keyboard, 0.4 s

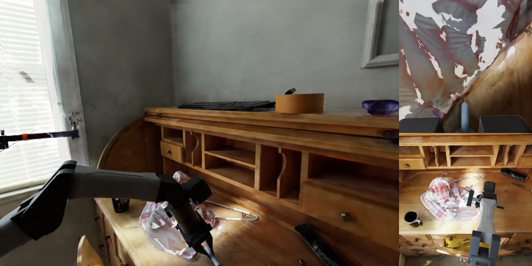R 18 451 505, 35 89 29, 82 -44 37, 9. Camera 467, -1 18 98, 100 3 0

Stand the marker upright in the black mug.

> a34 r67 s2 i8 e3 j5 x9
